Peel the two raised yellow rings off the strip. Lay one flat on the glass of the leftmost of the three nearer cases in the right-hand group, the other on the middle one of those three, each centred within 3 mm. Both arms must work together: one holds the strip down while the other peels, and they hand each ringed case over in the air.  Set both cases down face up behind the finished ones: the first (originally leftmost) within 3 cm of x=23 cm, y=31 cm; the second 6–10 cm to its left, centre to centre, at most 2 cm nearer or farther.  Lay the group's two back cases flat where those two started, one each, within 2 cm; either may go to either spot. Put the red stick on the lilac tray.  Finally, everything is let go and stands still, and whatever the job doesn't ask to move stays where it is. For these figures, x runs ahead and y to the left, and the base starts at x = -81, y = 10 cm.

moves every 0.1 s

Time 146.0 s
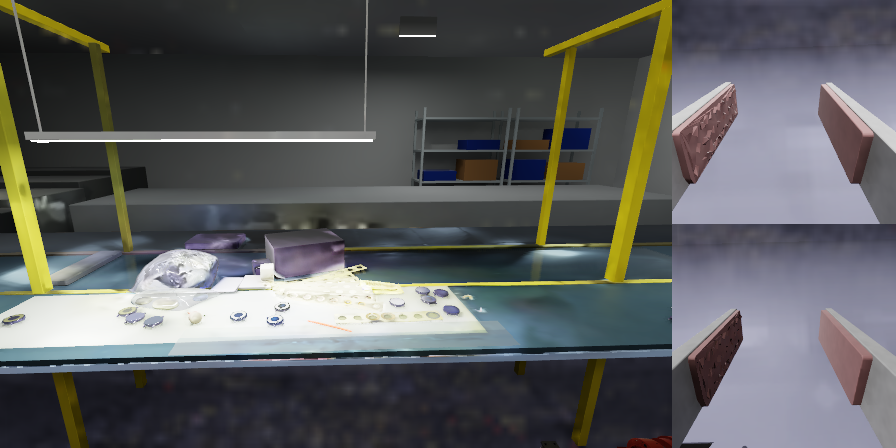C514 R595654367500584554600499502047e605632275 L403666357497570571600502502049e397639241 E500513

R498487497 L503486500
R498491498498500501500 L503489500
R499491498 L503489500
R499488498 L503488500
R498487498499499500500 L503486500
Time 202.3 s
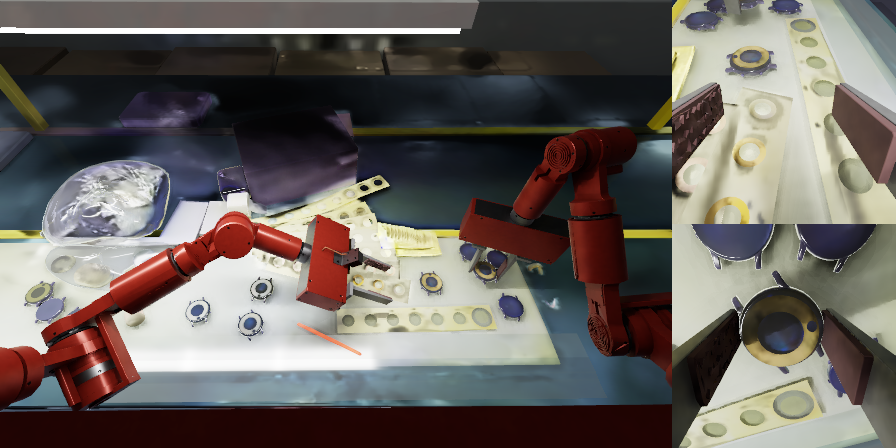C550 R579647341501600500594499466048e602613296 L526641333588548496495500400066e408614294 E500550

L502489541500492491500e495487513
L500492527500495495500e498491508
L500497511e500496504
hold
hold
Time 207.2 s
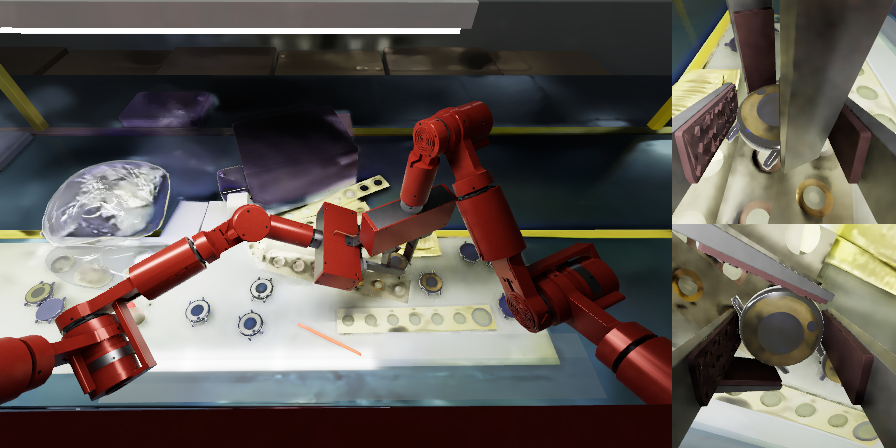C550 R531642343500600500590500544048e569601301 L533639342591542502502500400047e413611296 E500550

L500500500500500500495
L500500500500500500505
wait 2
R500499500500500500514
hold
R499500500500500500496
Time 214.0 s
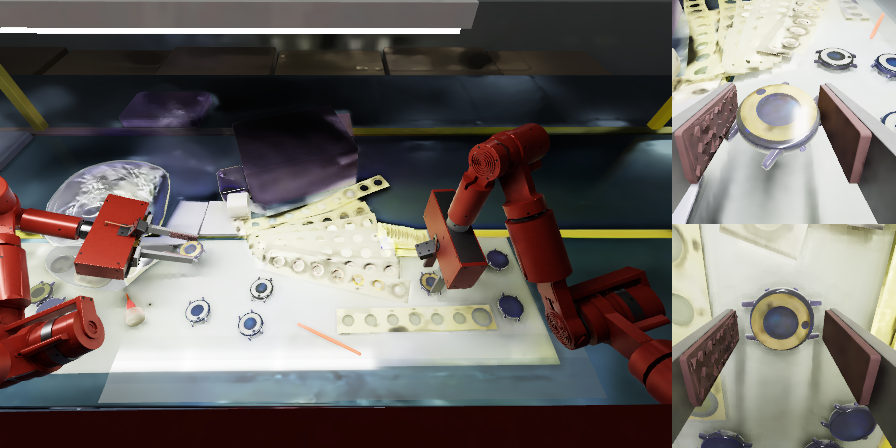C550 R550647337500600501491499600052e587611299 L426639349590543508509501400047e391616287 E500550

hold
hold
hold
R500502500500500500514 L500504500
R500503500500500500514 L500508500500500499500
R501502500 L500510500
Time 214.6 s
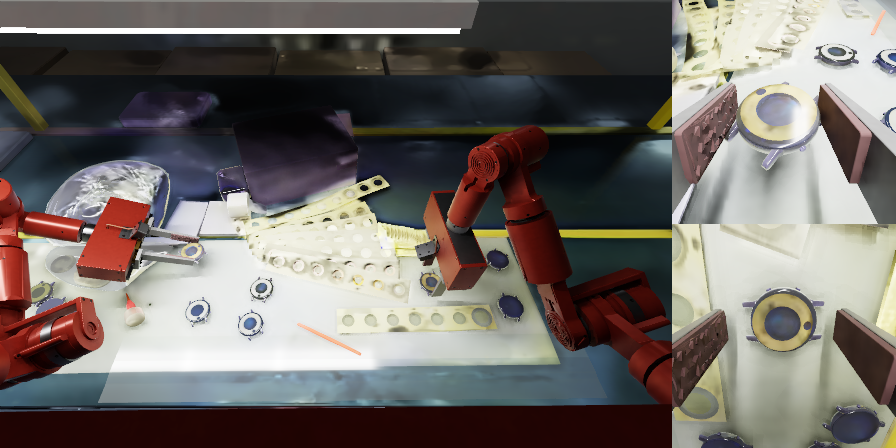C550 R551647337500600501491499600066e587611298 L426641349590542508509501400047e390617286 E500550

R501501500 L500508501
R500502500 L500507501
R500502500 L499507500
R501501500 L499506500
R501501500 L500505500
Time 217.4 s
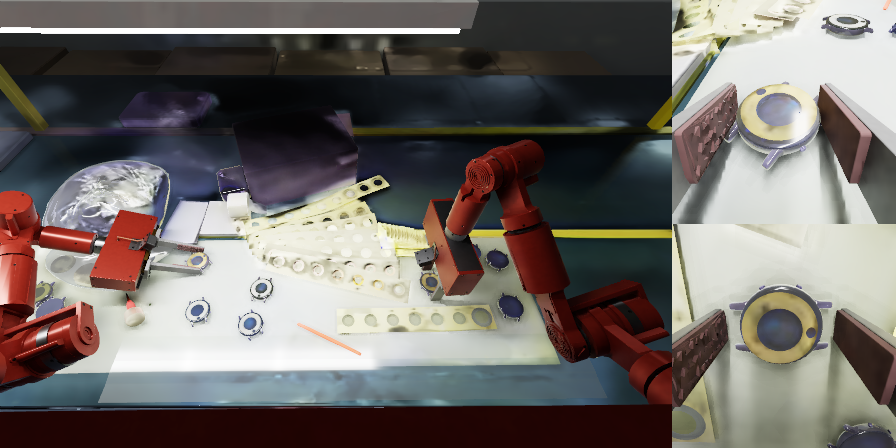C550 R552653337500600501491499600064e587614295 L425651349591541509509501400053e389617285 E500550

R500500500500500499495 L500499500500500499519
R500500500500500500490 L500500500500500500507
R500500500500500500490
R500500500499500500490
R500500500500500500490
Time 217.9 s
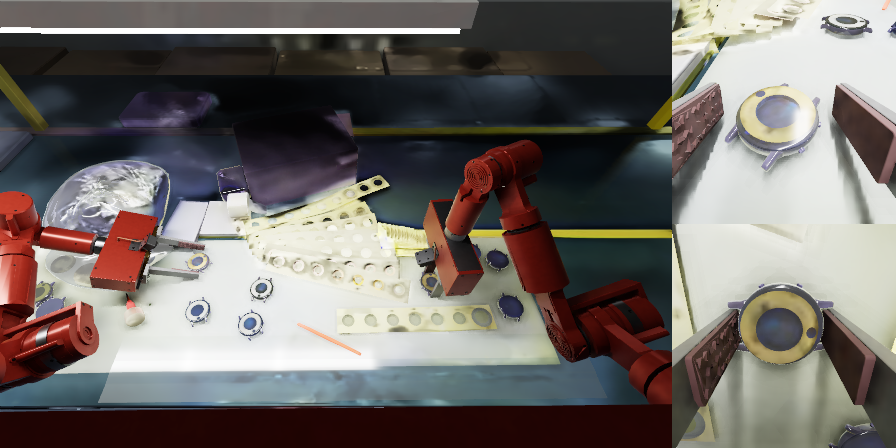C550 R552654337501600500491500600049e587614295 L425651349591541508509501400066e389617285 E500550

R500500500500500500490
R500500500499500500490
R500500500500500500495
R500499500500500500495
R500496500500500500495 L500493500
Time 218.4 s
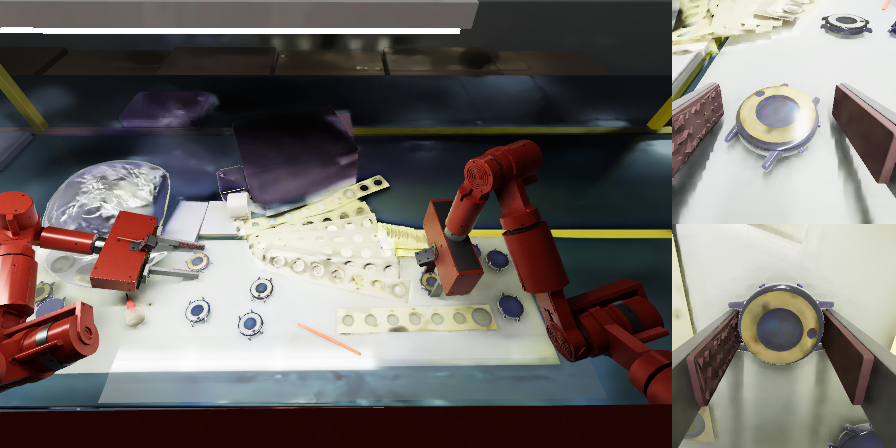C550 R552653337501600500491500600048e587614296 L425651349591541508509500400066e389617285 E500550

R500494500500500500505 L500487500
R500492500 L500486500
R500492500 L501486500
R500492500 L500486500
R500492500 L500486501
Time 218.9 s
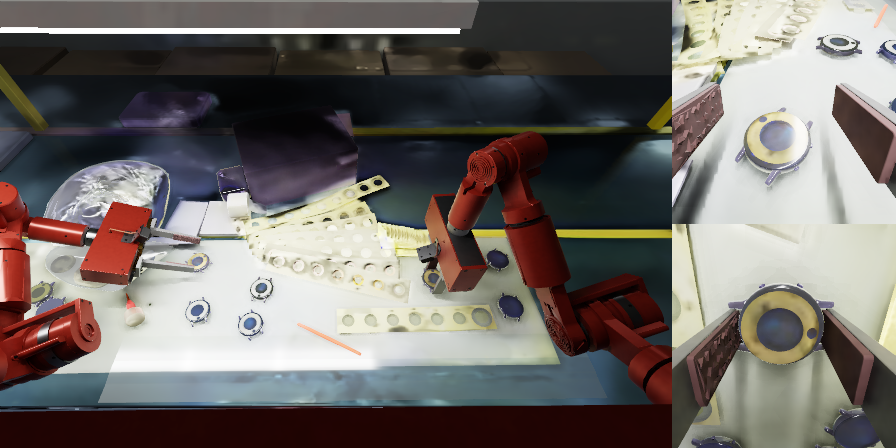C550 R552650337501600500491500600048e587612297 L425643349591542508509500400066e389617286 E500550

R499492500 L500486501
R500492501 L500486500
R500495500 L500492500
hold
hold
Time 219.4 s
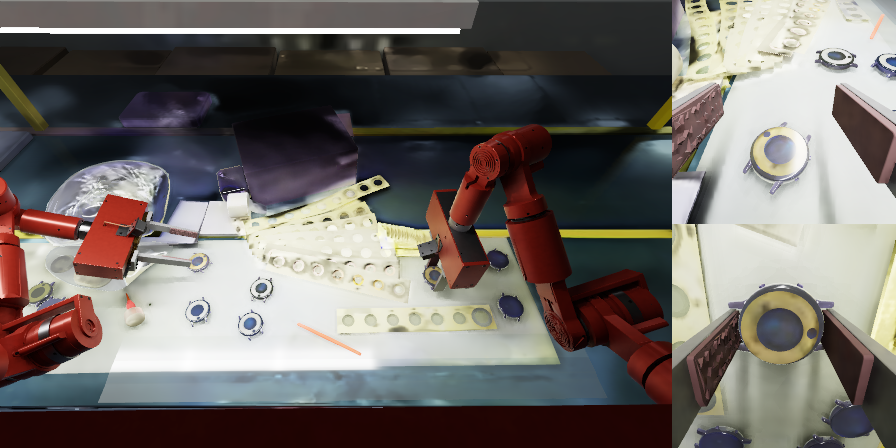C550 R552647337501600500491500600048e586611298 L425639349591542508509501400066e390616287 E500550

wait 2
L502500501e501500500
L508501504500500501500e501500500
L516502509499500502500e503500501
L525503514499500503500e504499503
L533504516499500503500e505499503
L540504516499500503500e507499504
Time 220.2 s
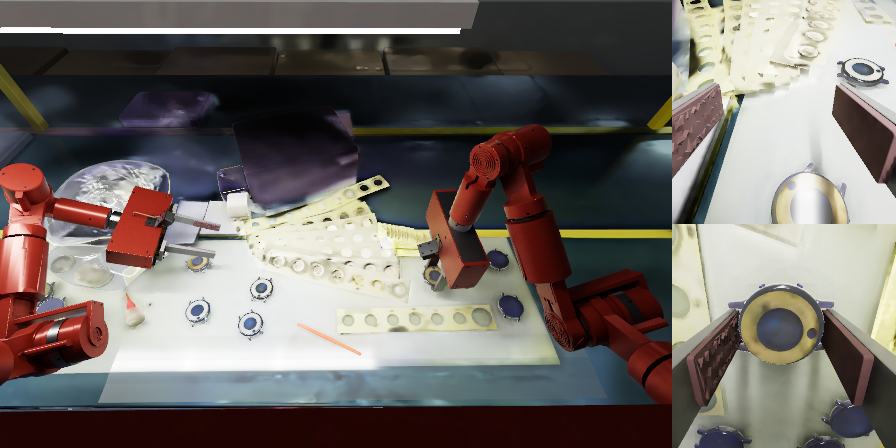C550 R552647337501600500491500600048e586611298 L438641356589546508510499400066e392616288 E500550

L547503516500500503500e508499504
L555502514501500503500e509499505
L560502511501501503500e510498505
L565501506e512497506
L568499500e512498505
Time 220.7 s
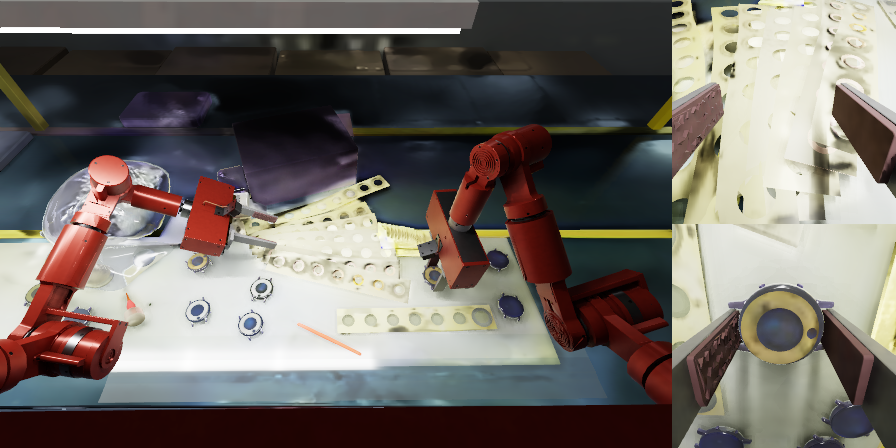C550 R552647337501600500491500600048e586611298 L470642363587549508509500400066e398615291 E500550

L570498494501501500500e513498505
L569497488502502499500e513498505
L567497482501503498500e513498504
L563496477500503497500e513497504
L558496474500503497500e512498502
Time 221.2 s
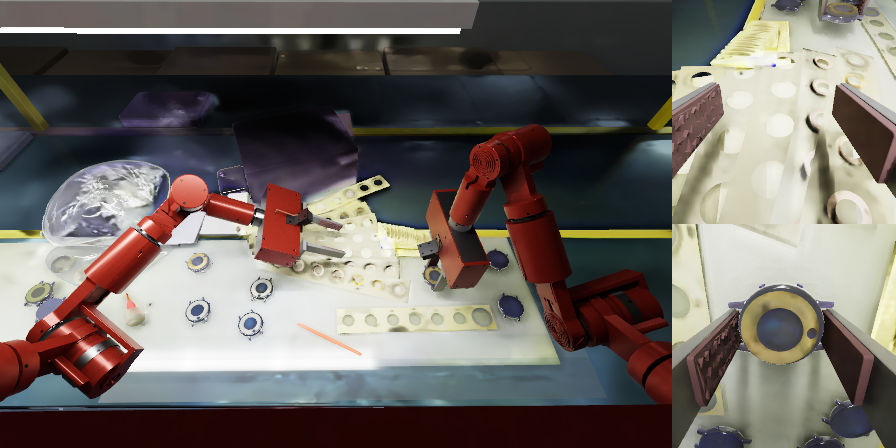C550 R552647337501600500491500600048e586611298 L506640354588546505505500400066e404614294 E500550

L550496474501502497500e511498502
L542496475500502497500e509499501
L533497478500502497500e508498502
L524497483e506499501
L513498490500501499500e504499501
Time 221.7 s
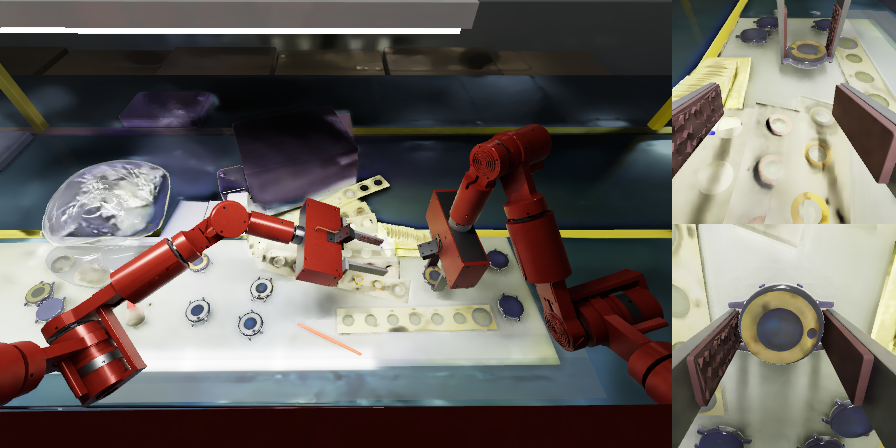C550 R552647337501600500491500600048e586611298 L525638344591542502502500400066e408613294 E500550

L505499496e502499501
hold
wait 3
R500500501e500500500
R499500501500503500500e499499500
R497499501500507500500e497499501
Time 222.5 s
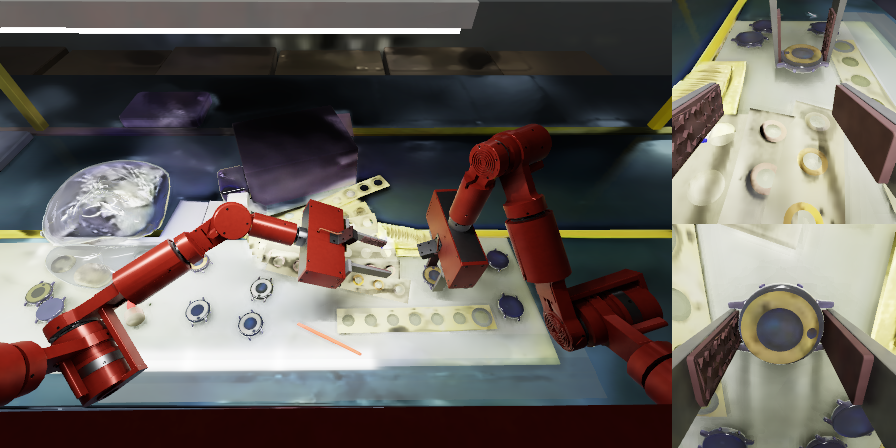C550 R552647337501600500495500600048e586611298 L526638343591542502502500400066e409613294 E500550

R495498502500510500500e496498501
R494498503500513500500e495497501
R493498504500516500500e494497501
R492498504500518501500e493497501
R491497504501520501500e492497501
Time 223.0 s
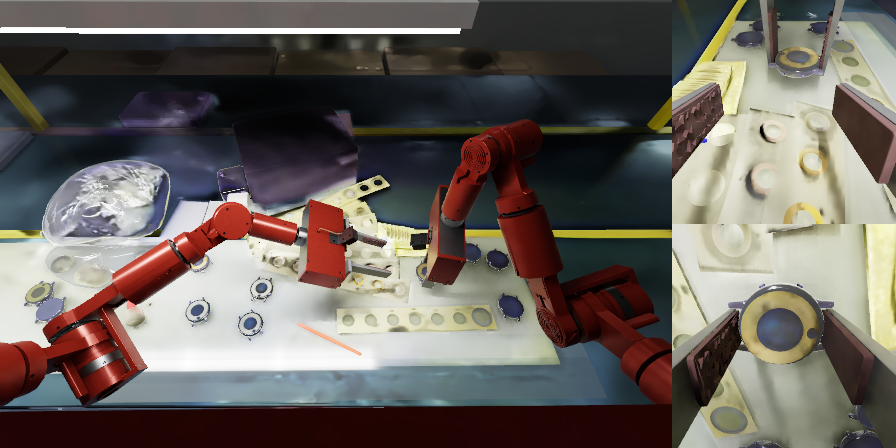C550 R548646339500600500525500597048e582609299 L526638343591542502502500400066e409613294 E500550

R491497504500522500500e491496502
R490497504500522500500e490495502
R489497504500523500500e490495502
R489497504500524500500e490494502
R489496504500524500500e490495501
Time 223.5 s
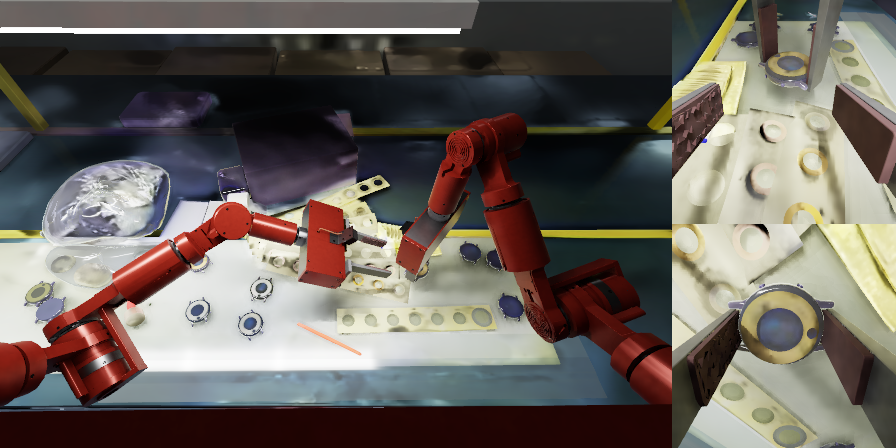C550 R542645341500600500566500575048e577607300 L526638343591542502502500400066e409613294 E500550

R489497503500524500500e489494501
R489497503500524500500e490495501
R489497503500524500500e490494501
R490497503500522500500e491495501
R491497502500521500500e491495501
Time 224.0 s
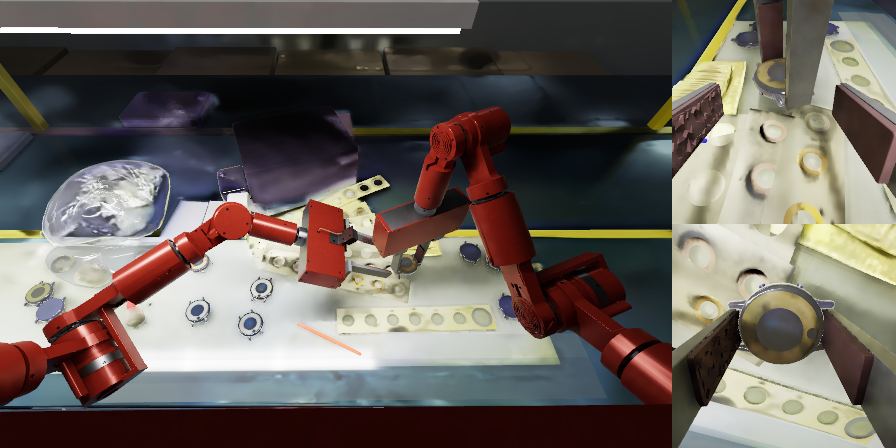C550 R536643343500600500593500537048e572604300 L526638343591542502502500400066e409613294 E500550

R491497501500520500500e492495500
R492498501500518500500e492496500
R493498501500515500500e493496500
R493498501500513500500e494496501
R495499501500511500500e495497500
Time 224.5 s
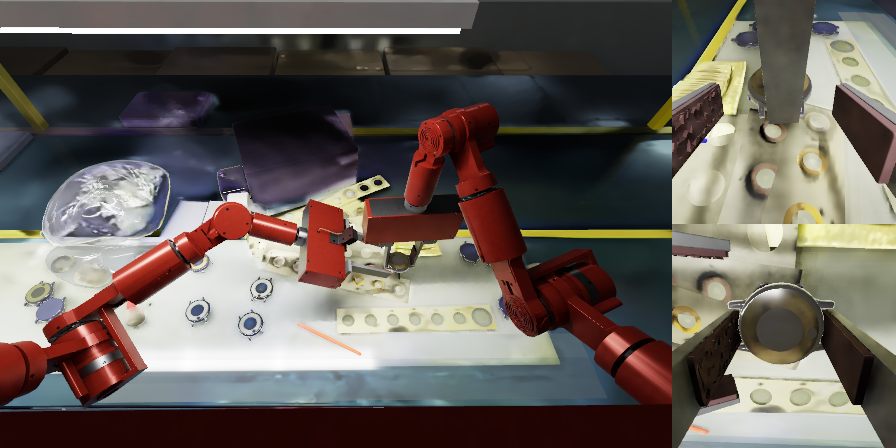C550 R532642343500600500600500507048e568602300 L526638343591542502502500400066e409613294 E500550

R497499501500507499500e497498500
R498499501500504499500e498498501
Re499500500
hold
hold
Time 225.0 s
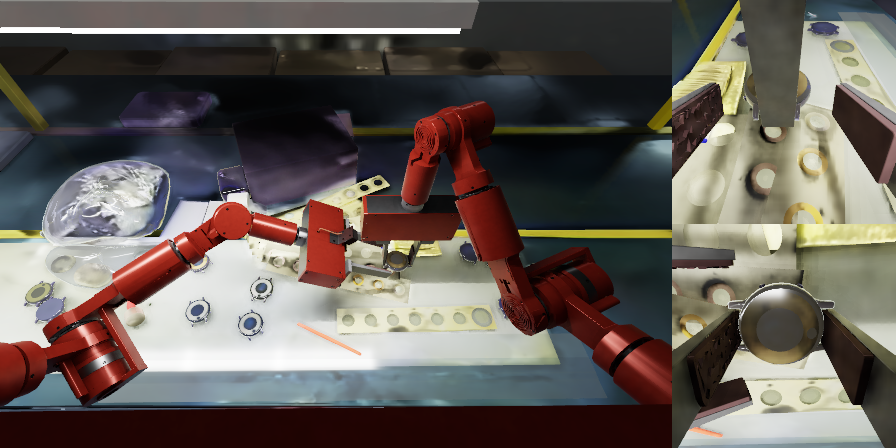C550 R532642343500600500600500501048e567601300 L526638343591542502502500400066e409613294 E500550

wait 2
L502500501
L505501501
L505500500
L504500500
L505500501
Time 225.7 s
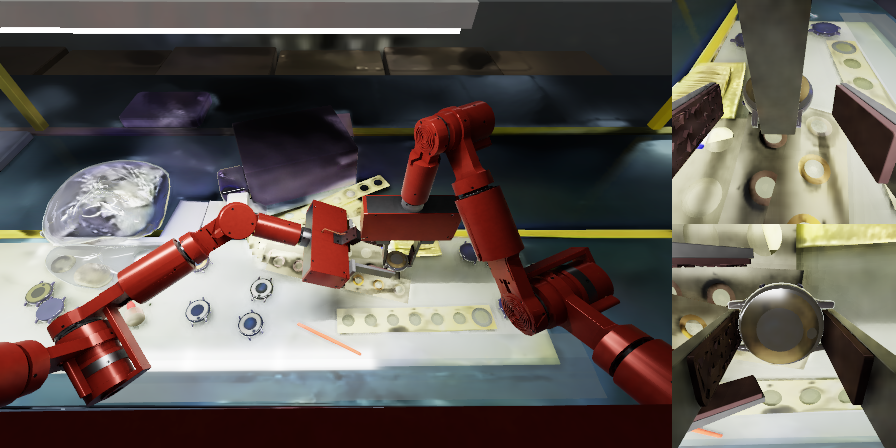C550 R532642343501600500600499501048e567601300 L528639343591542502502500400066e410613295 E500550

L505500500
L503500500e500495504
L503500500e500495505
L504500500
Re506500503 L505501501
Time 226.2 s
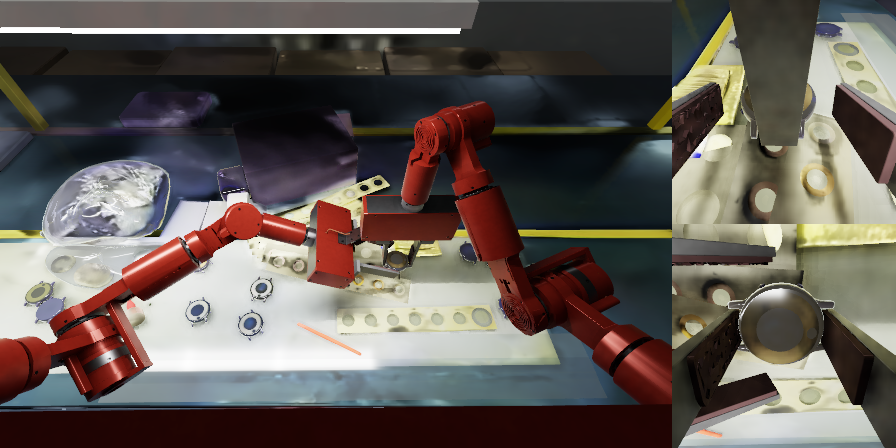C550 R531642343500600500600500502048e567601300 L530639343591542502502500400066e411612296 E500550

Re506500503 L504500500
L503499500
L504500501
L505500500
L504500500
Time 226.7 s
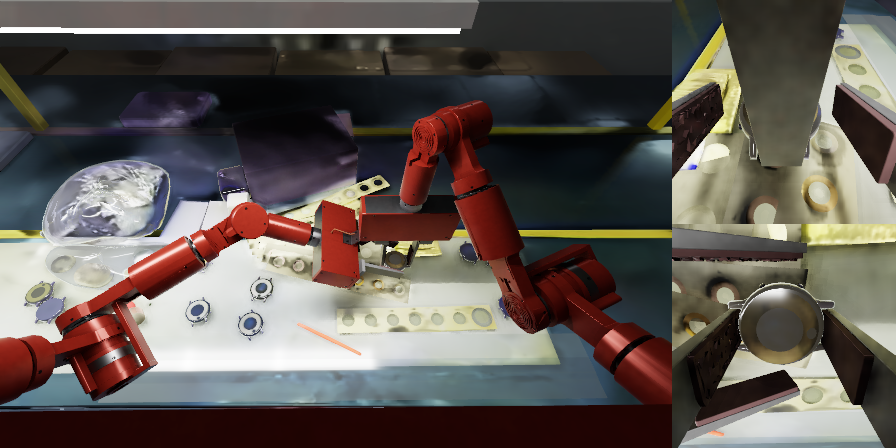C550 R531642343500600500600500502048e568601301 L532639343591542502502500400066e413611296 E500550

hold
hold
L500500500500500500495
L500500500500500500495
L500499500500500500490
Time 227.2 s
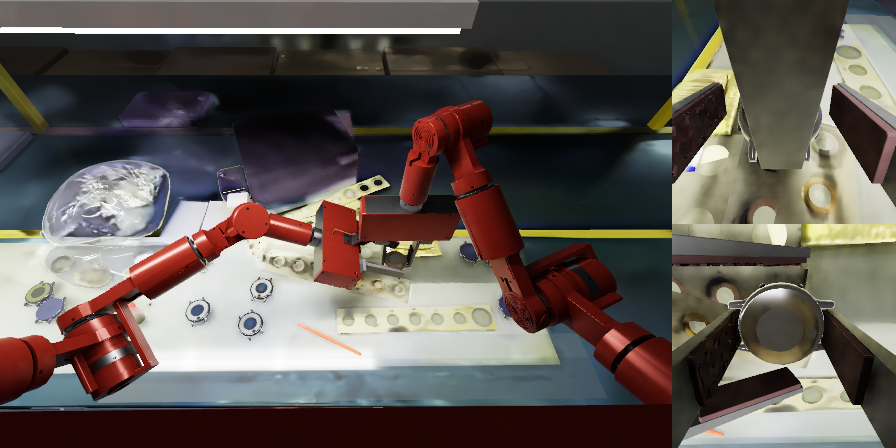C550 R531642343500600500600500502048e568601301 L533639343591542502502500400060e414611296 E500550

L500499500500500500490
L500500500500500500490
L500500500500500500490
L500500500500500500490
L500500500500500500490
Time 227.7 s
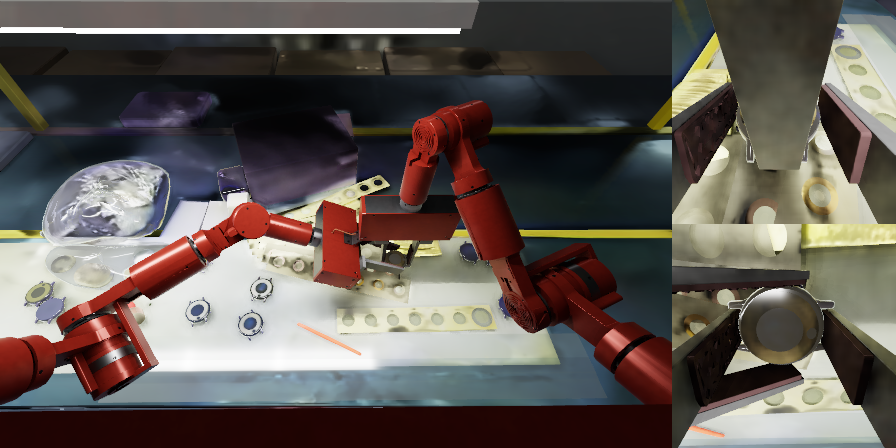C550 R531642343500600500600500502048e568601301 L533639343591542502502500400047e414611296 E500550

L500500500500500500490
L500500500500500500495
L500500500500500500495
L500499500500500500495
L500499500500500500505
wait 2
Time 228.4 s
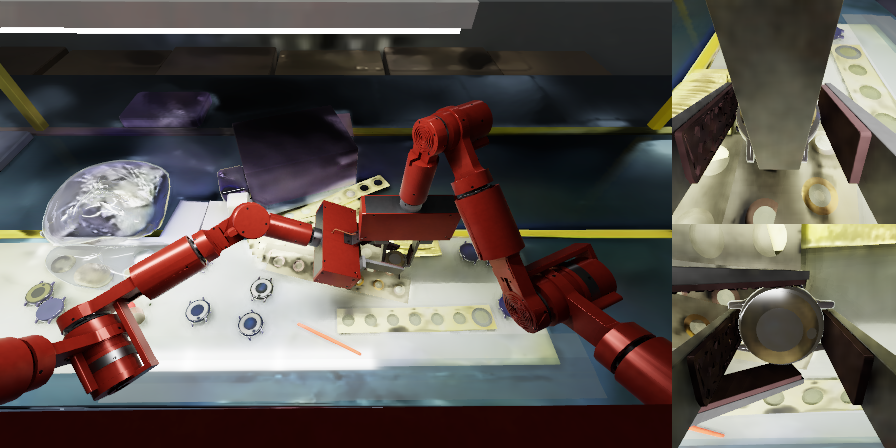C550 R531642343500600500600500502048e568601301 L533639343591542502502500400047e414611296 E500550

R500500500500500500514
R500500499500500500514
R500500500500500500505
hold
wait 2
R500491500
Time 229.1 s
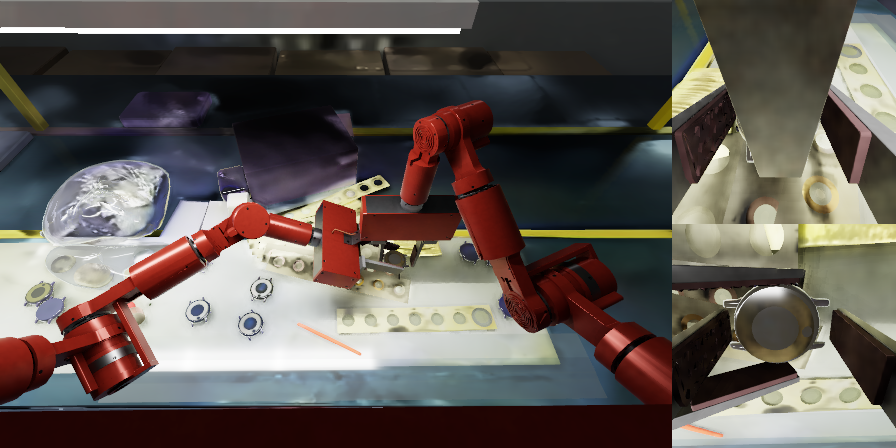C550 R531641343501600500600499501061e568601301 L533639343591542502502500400047e414611296 E500550

R500482500
R500480500
R500480500
R500488500
R500497500
